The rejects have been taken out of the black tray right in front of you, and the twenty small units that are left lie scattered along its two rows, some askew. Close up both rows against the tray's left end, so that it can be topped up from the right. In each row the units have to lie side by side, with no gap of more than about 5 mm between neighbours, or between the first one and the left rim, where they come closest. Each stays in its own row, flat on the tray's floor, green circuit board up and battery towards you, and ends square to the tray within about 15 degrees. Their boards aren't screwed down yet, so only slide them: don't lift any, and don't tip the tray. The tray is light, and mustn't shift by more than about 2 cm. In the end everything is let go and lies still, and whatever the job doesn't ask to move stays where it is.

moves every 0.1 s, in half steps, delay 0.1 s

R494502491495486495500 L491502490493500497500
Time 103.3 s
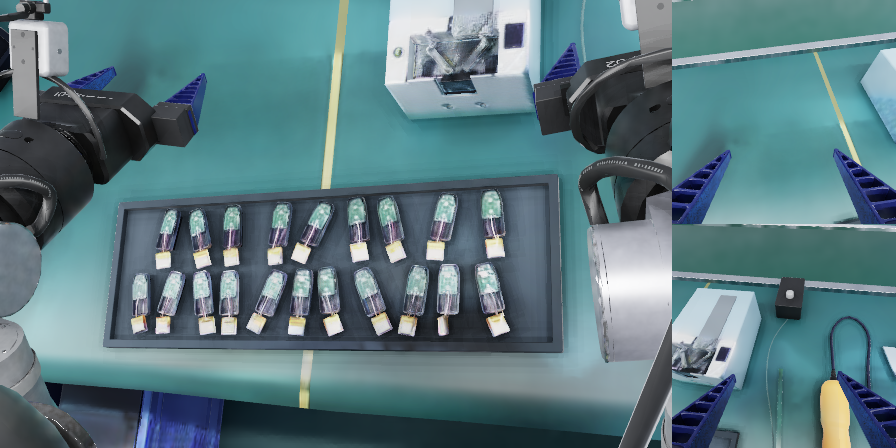C565 R505644323493557582600501508104e506641217 L396647334517559579597502477103e377641228

R486504483489470490500 L483504479488498493500
R486506475489468488460e584480501 L469502472488496493460e444488499
R483510469489468488460e589476494 L463504463486498493460e427482488
R477514464489466486460 L457512455485498495460
R475514465491466486460 L457510457487496495460
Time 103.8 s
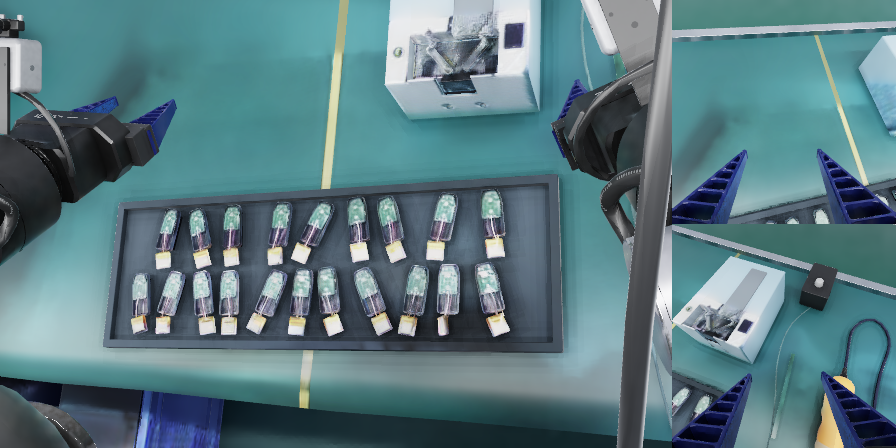C565 R501645317479565574595495531072e520637218 L392649328520565573597494478071e368639228

R475514465491466488460 L458512459487496495460e449482473
R475514465489466488474e559470507 L458512459486496493460e444478470
R476516467489466488489e564464512 L457514457487498495474
R478518466489466486500 L459514458487496495491
R476518467489468488500 L459516458486496493500
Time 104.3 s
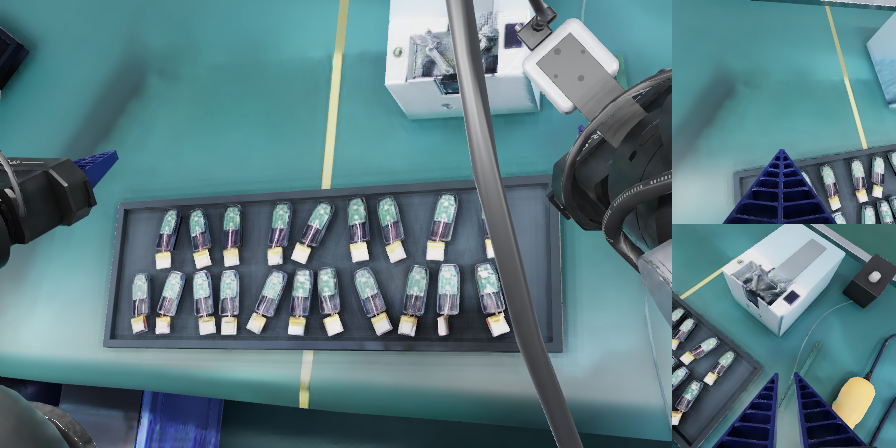C565 R493650307465575556577489563018e534630220 L381652316524573564597484482000e357635221

R476518467489468488500 L459516458486498493500e459476466
R478522466487466487500e549458524 L457520457484496493500e453470464
R478522466487466489500e553450527 L457520457484496493500
R480524468489466486500 L458520459484496493500
R478522468489466488500 L458522459485496495500
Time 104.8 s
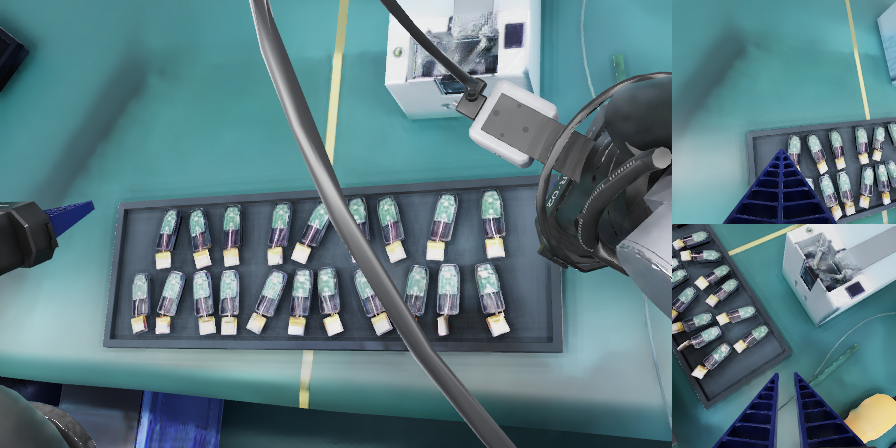C565 R486655298459584535553490584018e542622226 L372656305529579554596475486000e349630213

R478522468489466488500e523466536 L459522458486496493500e467468465
R481524470489468488500e525460537 L462522460486498493500e463464465
R490516482492480492500 L471516474489498498500
R491512486494484493500 L479512480491498498500
R490514482494482493500e510476524 L480512478491498496500
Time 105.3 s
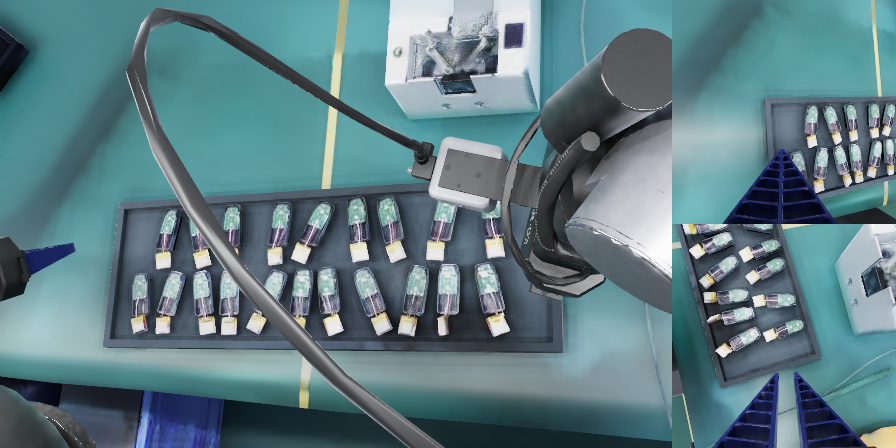C565 R481659291460590518528494596018e546616234 L365661296532583545594469490000e344625207

R488514482493482496500e514470524 L479514478493498497500e481478480
R495512487494486493500 L481512482493498497500e481476480
R496510491497488495500 L486512483493498497500
R496508491495488495500 L489508488493498497500
R494508491495490497500e507476521 L489506488493498497500
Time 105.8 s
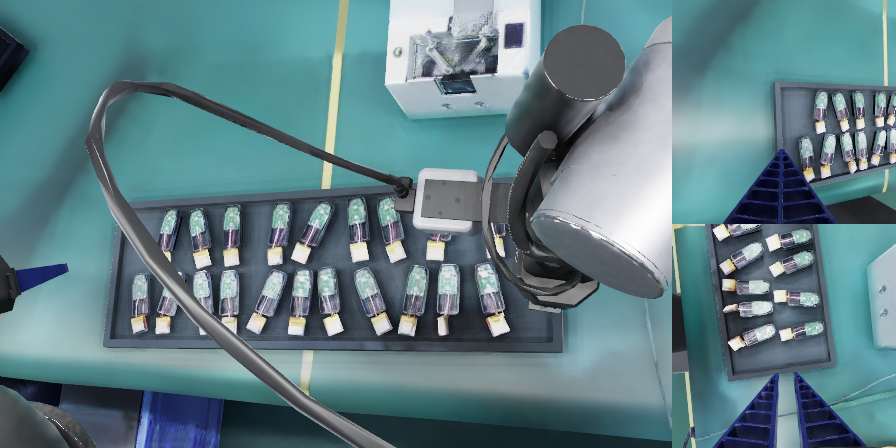C565 R479662287463593508514497599018e547612239 L361664291534585541594465494000e341621204

R494506493497490497500e511470520 L489504490
R501506494497490495500 L489506490496500499500e486482493
R496506493495490497500 L489506490495500497500e482480494
R499506494497492497500 L492506492
Re504486509 L497504497
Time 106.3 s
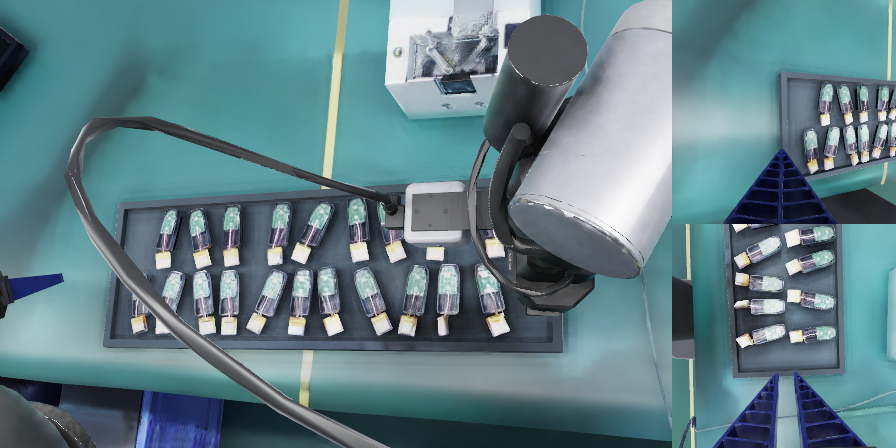C565 R478664286465594502505500600018e547608243 L359665289536585538593463495000e339619203

Re506486507
hold
hold
hold
R496512491 L503514495
R494524481 L506526490
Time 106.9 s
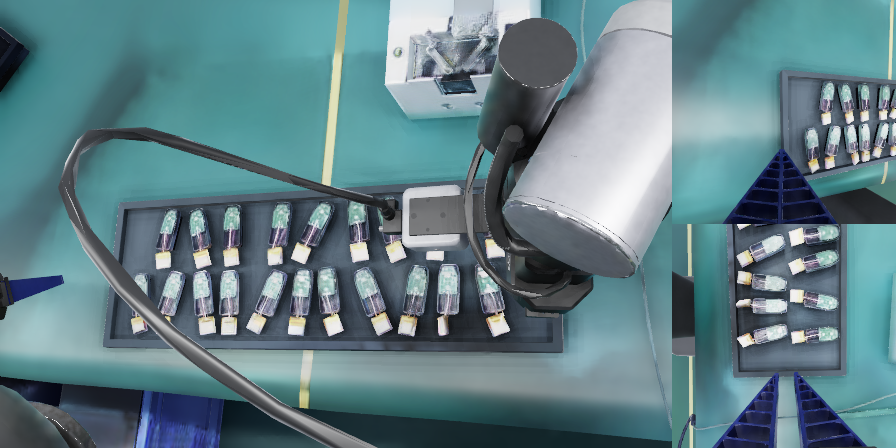C565 R478664285466594502504500600018e547607244 L359665289536585538593463495000e339619203

R490534474498496500500 L509534488
R488538474 L510536489
R489542478 L510538489
R492542481500496502500 L510540491
R493534487 L507532494
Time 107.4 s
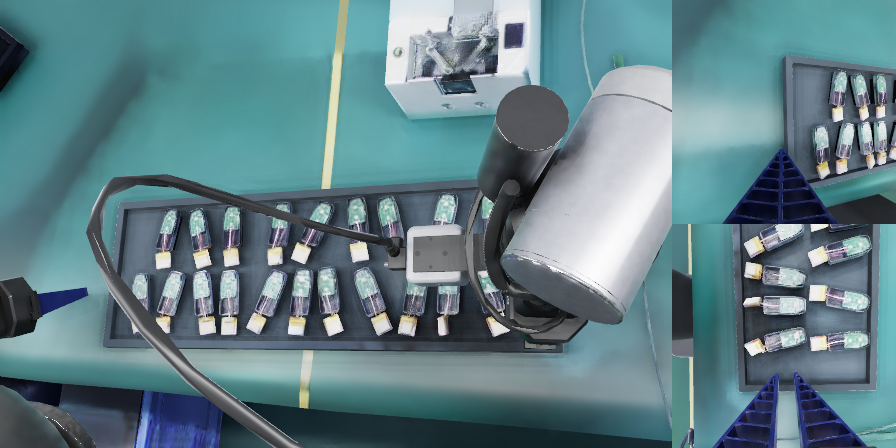C565 R476672281466594501503500600018e547611240 L360673287536585538593463495000e342621200

R496528493500498500500 L505524497
R491518498 L506516499
R489510498 L508510498
R480504501 L508504498
R472500502 L506500499
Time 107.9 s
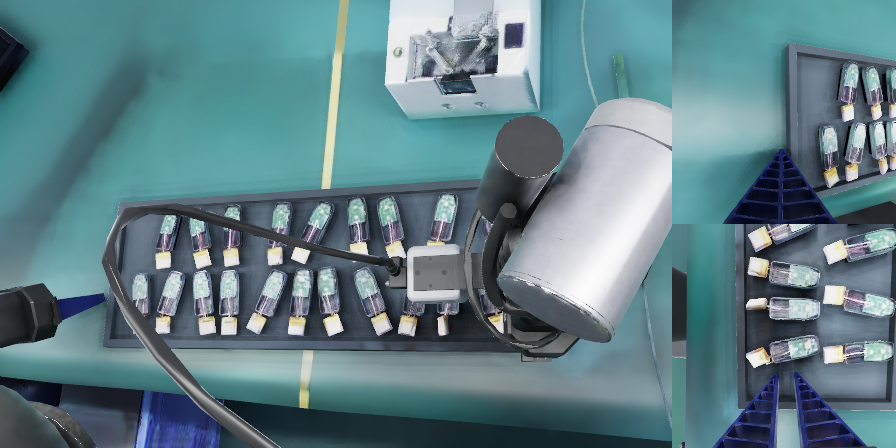C565 R474678279465594500501500600018e545614239 L362679286536586537593463495000e345623199

R462500503 L504498499
R455500502
R445500501
R438500500
R436500500
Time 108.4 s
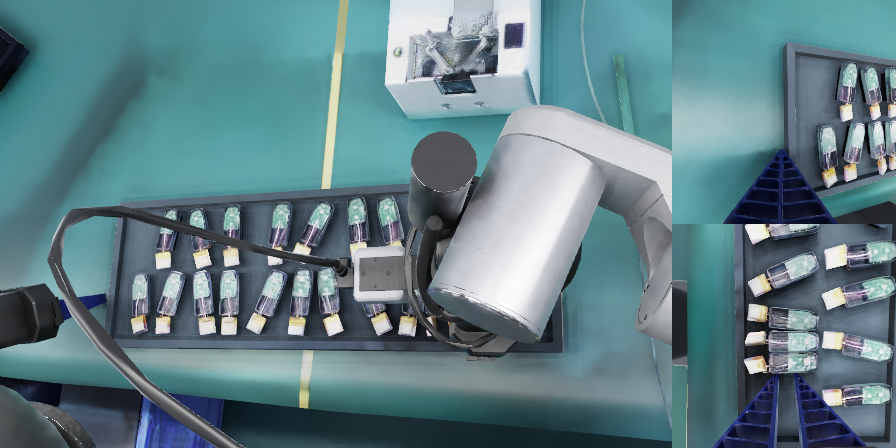C565 R462678279465594500502500600018e537618244 L362679286536585538593463495000e345623199

R438500500
R438500500
R436502500e451500536
R436502500e451496536
R439500502
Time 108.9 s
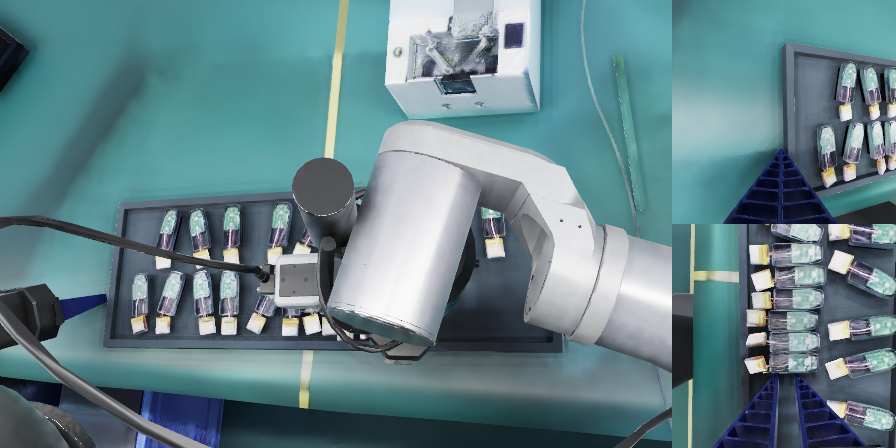C565 R446678279465594500502500600018e524621252 L363679286536585538593463495000e345623198

R439500502
R439500504
R464500502
R469500501
R466502502e470486523
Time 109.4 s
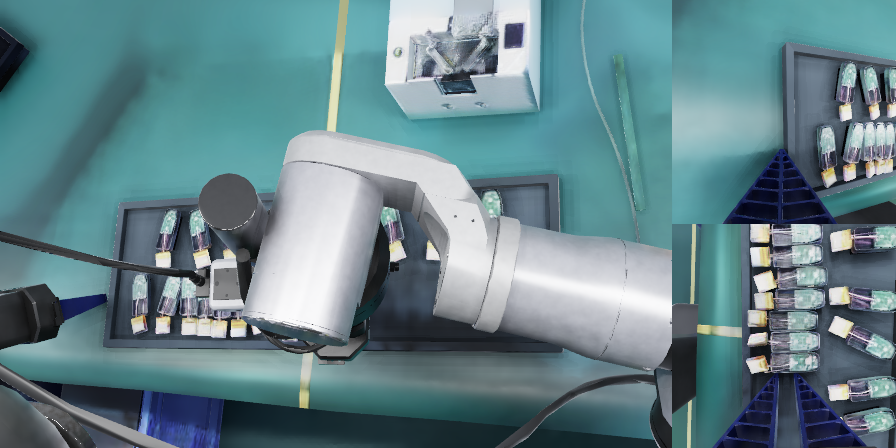C565 R432678280465594500501500600018e512621258 L363679286536585538593463495000e345623198

R461500501e471482525
R478502503
R482500500
R480500501
R480500501
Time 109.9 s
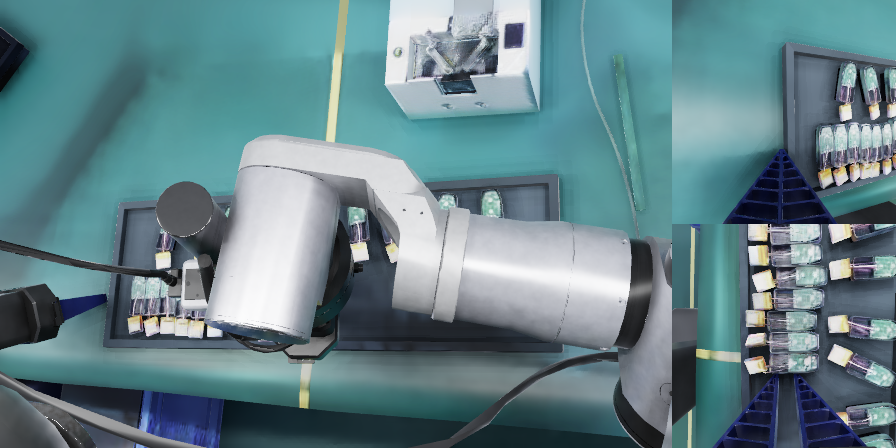C565 R426678280466594500501500600018e507619261 L363679286536585538593463495000e345623198

R484500502e490484517
R486500501e494482518
R490500502
R490502500
R485500499
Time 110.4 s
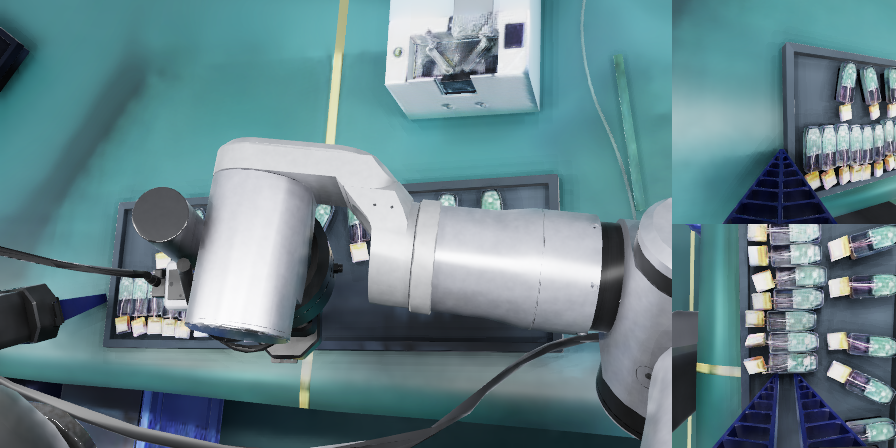C565 R422678280466594500501500600018e504617263 L363679286536585538593463495000e345623198

R490500500
R496500501e498488511
Re500488510
hold
hold
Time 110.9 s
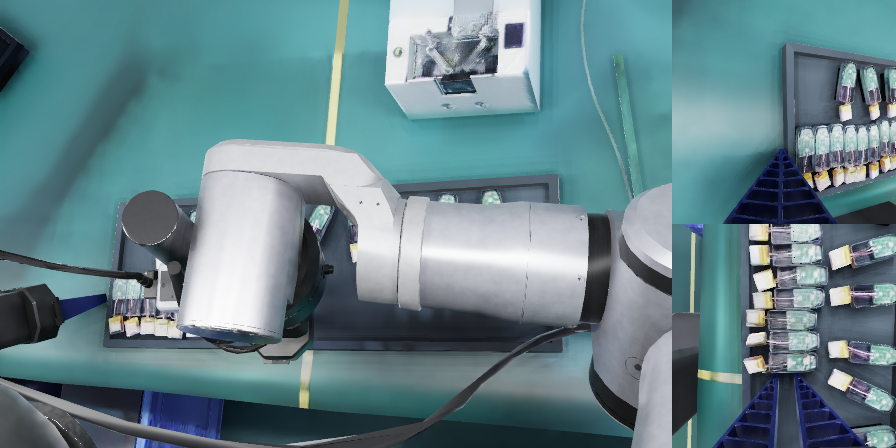C565 R420678280465594500501500600018e503616265 L363679286536585538593463495000e345623198

hold
R504500501
R508500500
R520486499500502500500
R533474499
R546466506500504500500
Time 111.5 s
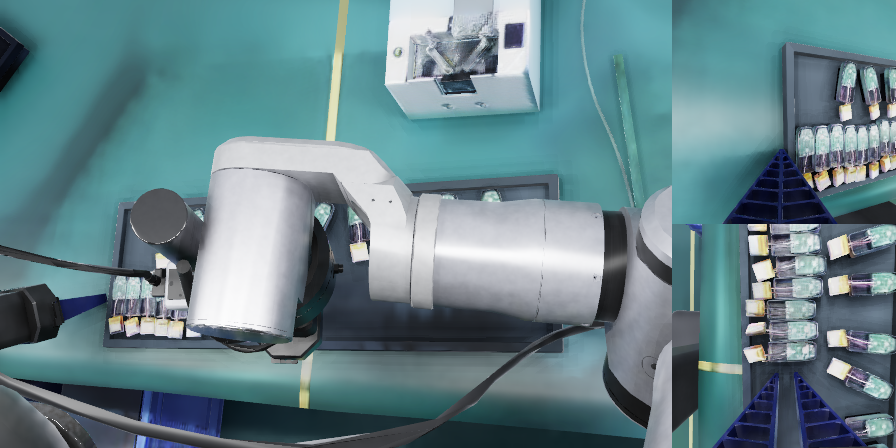C565 R424677280466594501502500600018e506615265 L363679286536585538593463495000e345623198

R555466508
R547472510
R550478513
R559480517500502502500
R566482520
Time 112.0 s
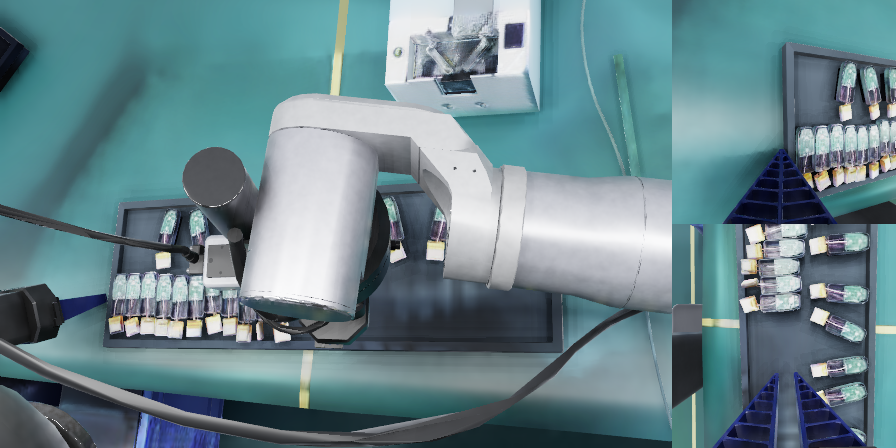C565 R438670283466594501504501600018e518612264 L363679286536585538593463495000e345623198

R537488510
R538492514
R554492518
R567494525500504500500
R538496514
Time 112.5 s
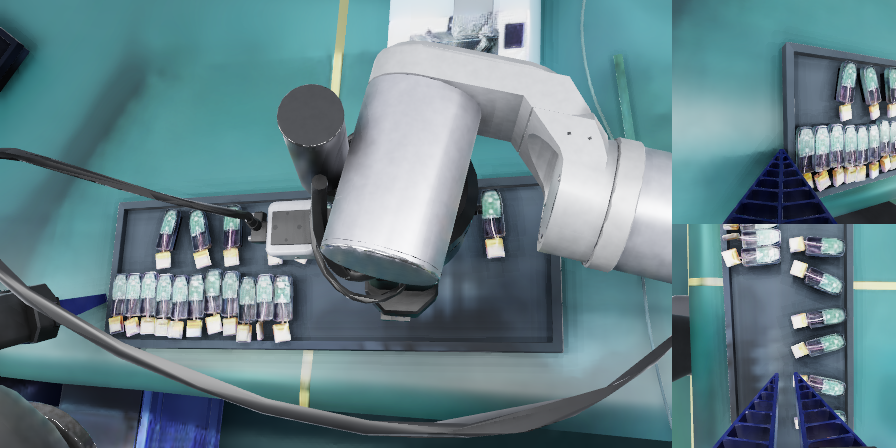C565 R452668287466594501505501600018e530608260 L363679286536585538593463495000e345623198

R539500516
R554502520
R566504526502504500500
R540502515
R531504511
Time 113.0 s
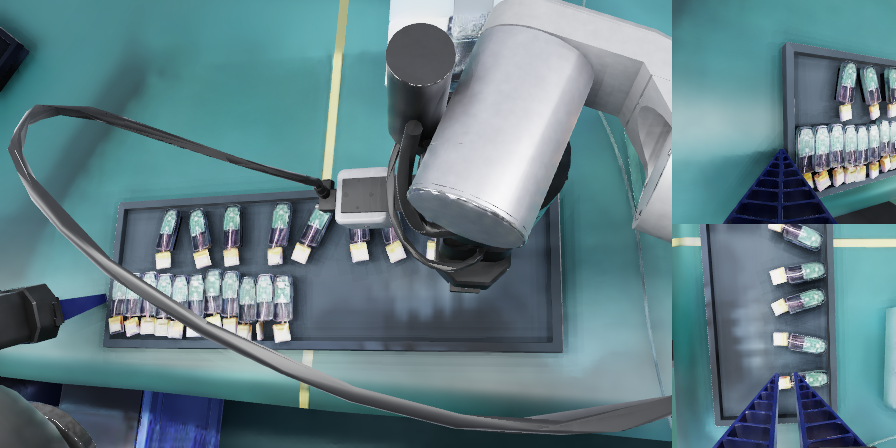C565 R465669292466594502506500600018e539605255 L363679286536585538593463495000e345623198

R531506511
R534506513500504500500
R527504508
R520502508
R512502506
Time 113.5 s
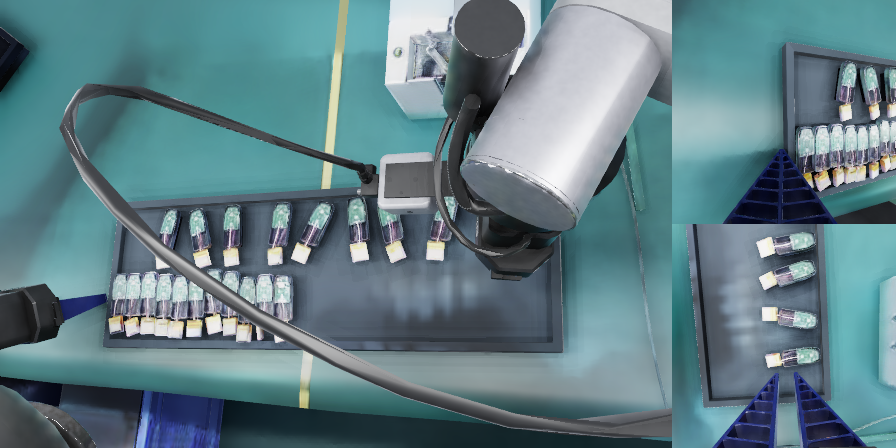C565 R472670294466594503508500600018e544604252 L363679286536585538593463495000e345623198

R509502504
R511502504
R513502505
R512502506500502500500
R512502506
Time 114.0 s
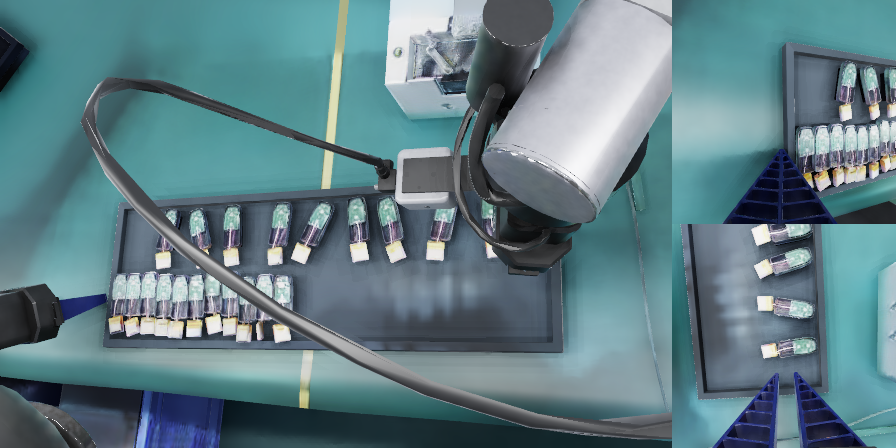C565 R475671295466594503508500600018e545603251 L363679286536585538593463495000e345623198

R509500504
R505500503
hold
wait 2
R497518505
R494536510
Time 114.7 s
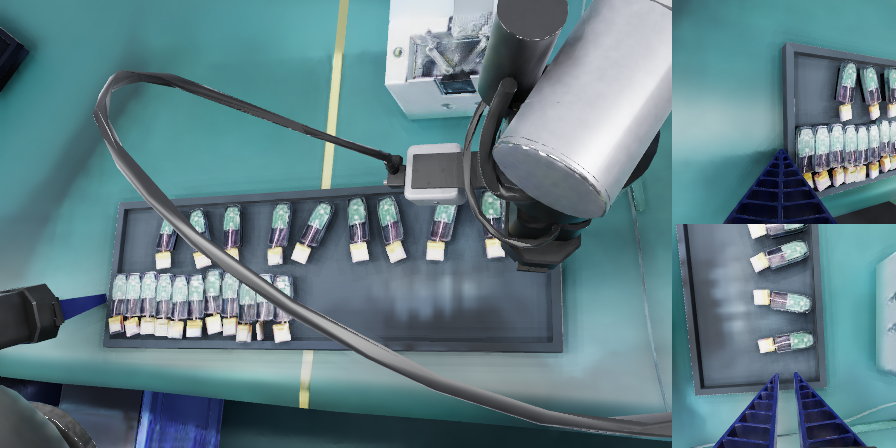C565 R477671295466594503508500600018e546603250 L363679286536585538593463495000e345623198

R493538504
R496528499
R493516497
R489510498
R478504501
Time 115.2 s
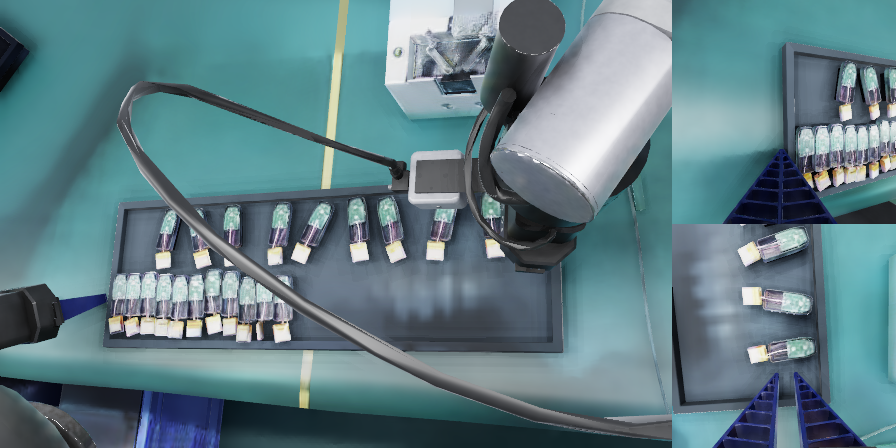C565 R475678296466594503509500600018e543606250 L363679286536585538593463495000e345623198

R470502503
R461500501
R455502502
R445500502
R443500503
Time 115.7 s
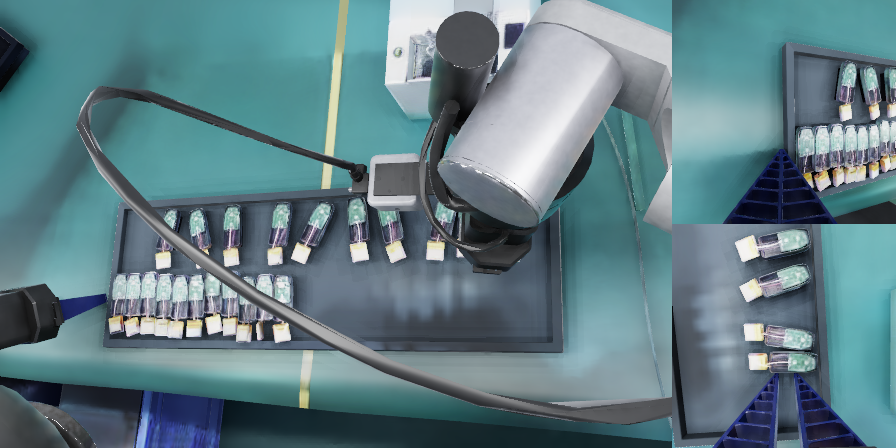C565 R466678297466594503509500600018e537609254 L363679286536585538593463495000e345623198

R441500503
R441502503
R441502503e447518518
R441500503e446516517
R440498506
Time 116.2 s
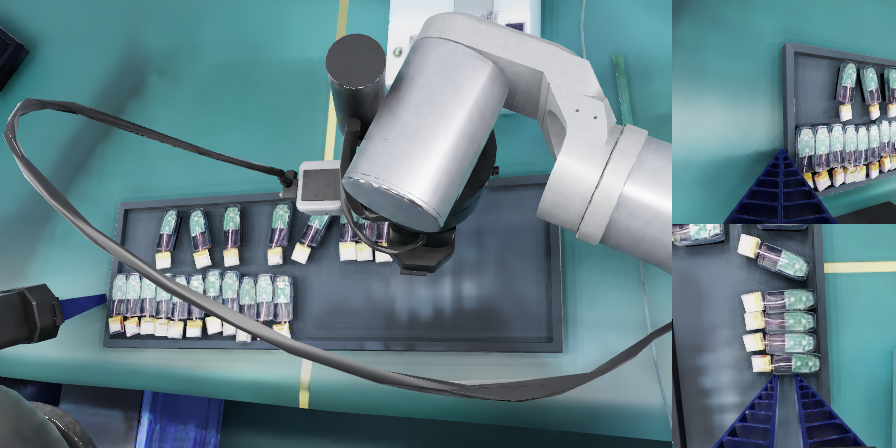C565 R450679298466594503508500600018e525612260 L363679286536585538593463495000e345623198

R442500505
R441502503
R441500503
R442500505
R442500505
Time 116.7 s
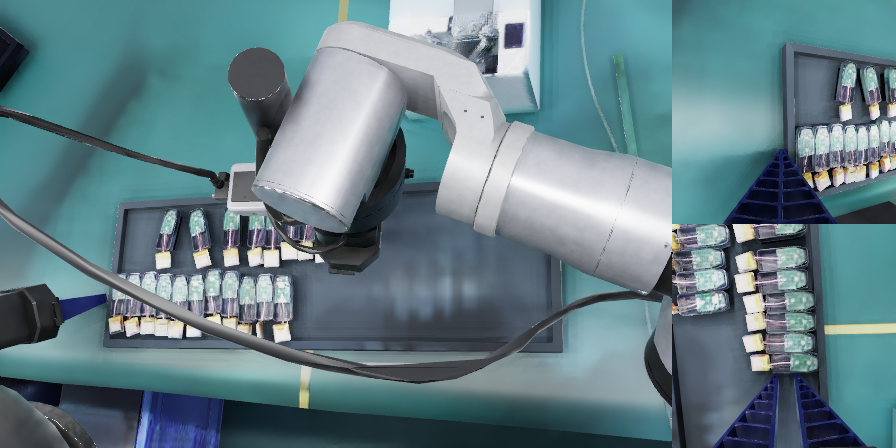C565 R435678299466594503509500600018e511613265 L363679286536585538593463495000e345623198

R442500505
R442500505
R446502504
R454500505
R464500504
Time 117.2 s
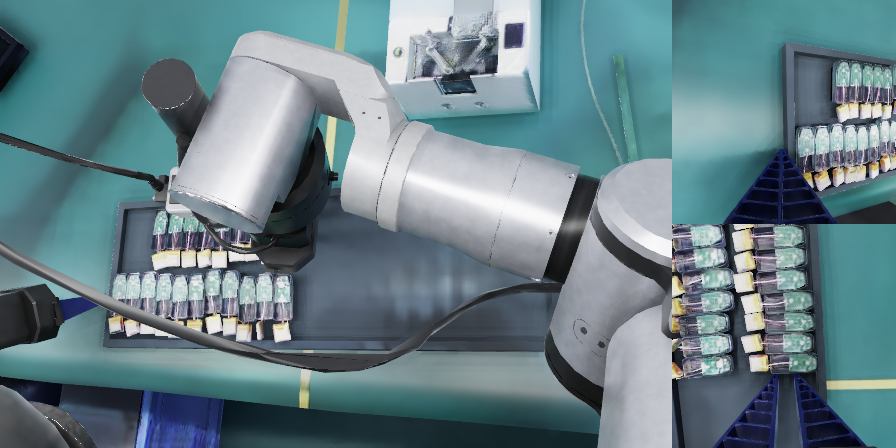C565 R420678300466594503508500600017e498612268 L363679286536585538593463495000e345623198

R480500503e487480513
R484500502e491478514
R484502504
R482502500
R484500500
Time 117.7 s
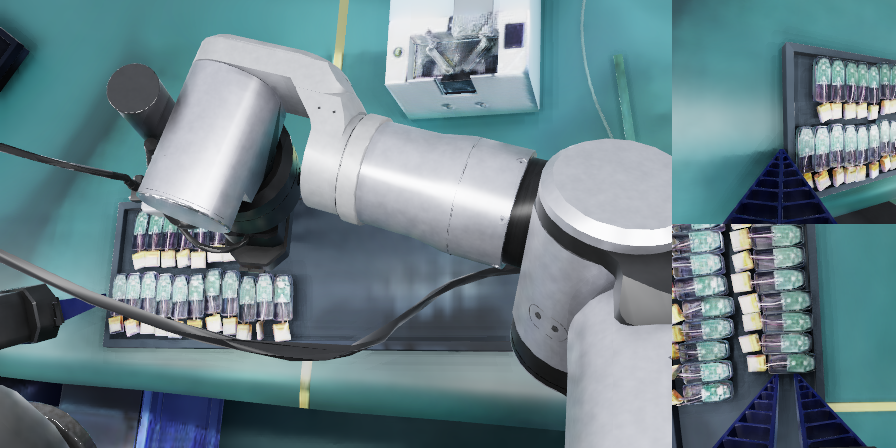C565 R415678301466594503509500600017e493608270 L363679286536585538593463495000e345623198

R488500501e490482511
R486500501e493478512
R491500504
R490500502
R489500498
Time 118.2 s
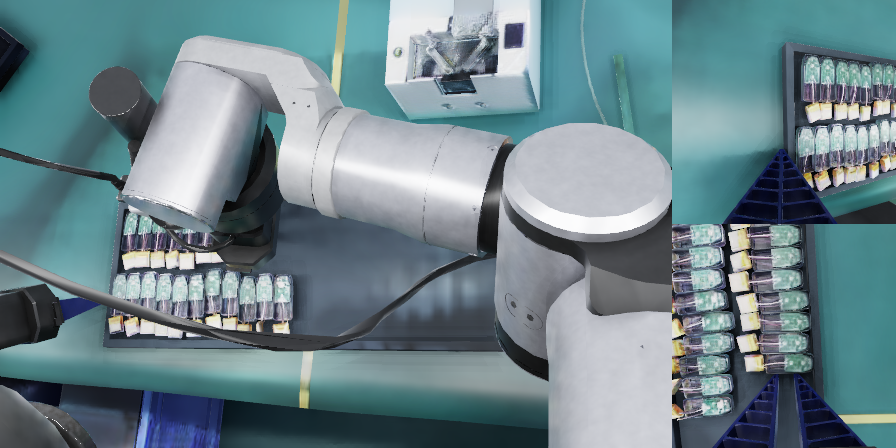C565 R412678301466594503509500600017e491606271 L363679286536585538593463495000e345623198

R495500497
Re501488506
Re501488506
hold
hold
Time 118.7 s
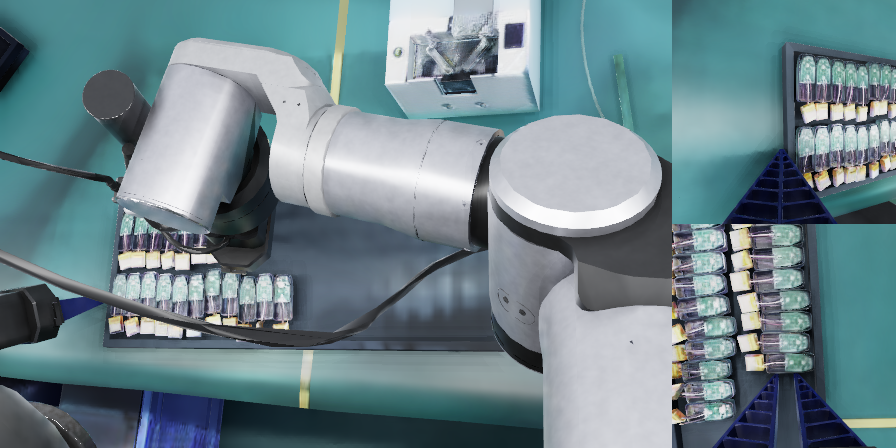C565 R410678301466594503509500600017e490604272 L363679286536585538593463495000e345623198

hold
hold
R502500500 L498500500
R506500499 L494500501
R523486501 L486490501
R536472498 L478480501
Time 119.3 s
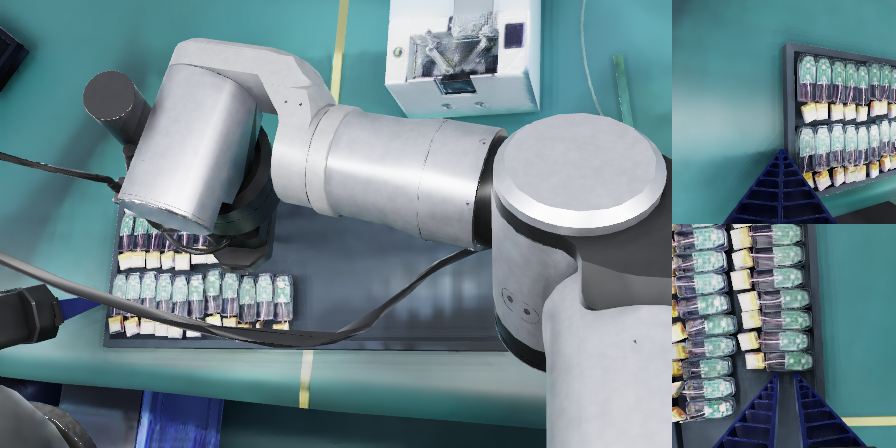C565 R412678301466594503508500600017e492604272 L362678286536585538593463495000e345622199

R551450498e559472515 L470462503
R559436499e567466515 L466452504
R571430504502500500540 L464444506500498502540
R572426502500500502540 L465440508500498502540
R569436507500500502540 L467444510500500502540
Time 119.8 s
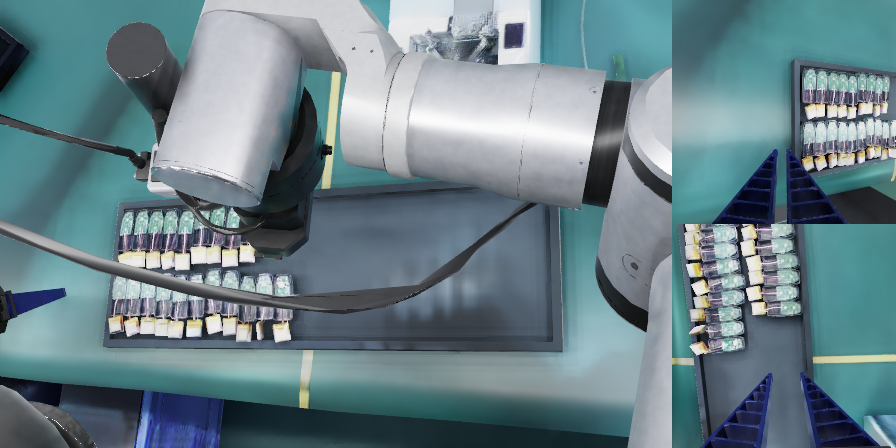C565 R425666301466594503509500600030e505598275 L356669286536585537593462496011e340619200

R563448508502500500540 L471452509500500502540
R548464505500500500540 L477466507500500500540
R534476504500498500526 L481476508500500500540
R517490502500498500510 L489488505500500500529e484478500
R504496501 L497494503502500500515e488482494
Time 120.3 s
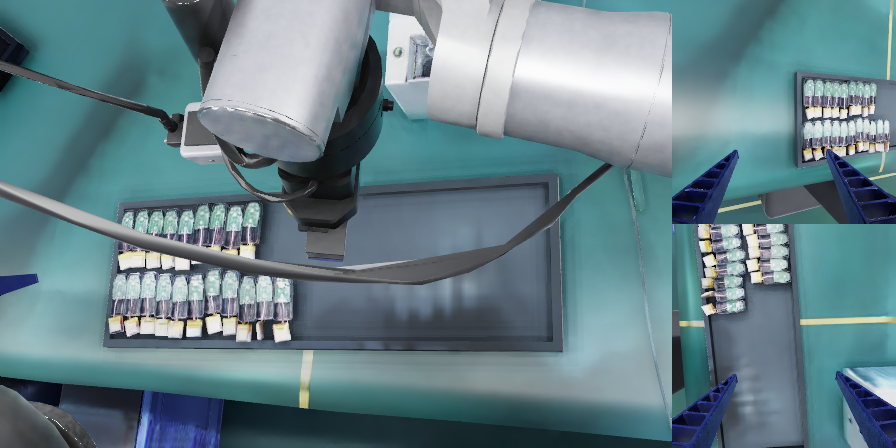C565 R440654302466594503509501600101e518592274 L350658288536586537593463496089e334614203

L498502499500500500505
hold
hold
hold
hold
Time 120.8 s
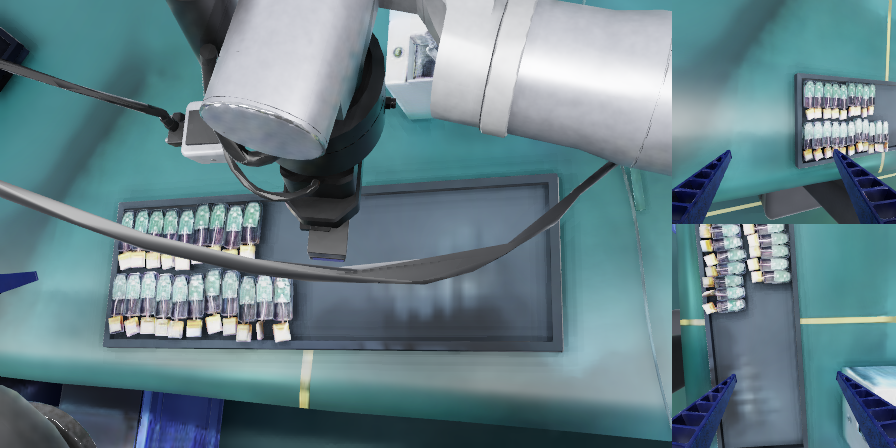C565 R440653302466594502509501600102e519592274 L349658288536585538593463496102e333612203

hold
hold
hold
hold
hold
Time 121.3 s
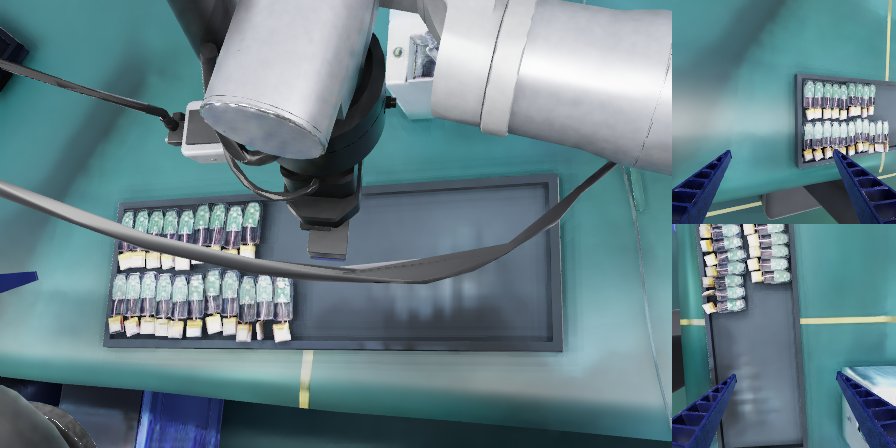C565 R440653302466594502508501600102e519592274 L349658288536585537593463496102e333611203

hold
hold
hold
hold
hold
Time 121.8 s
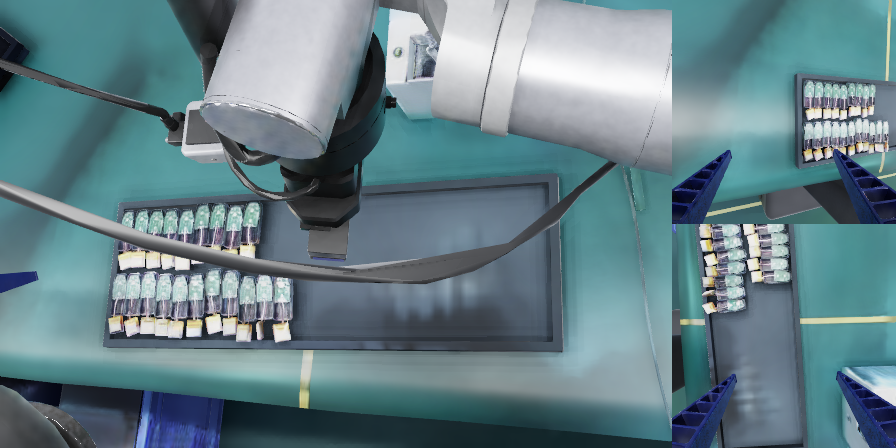C565 R440653302466594502508501600102e519592274 L349658288536585537593463496102e333611203

done
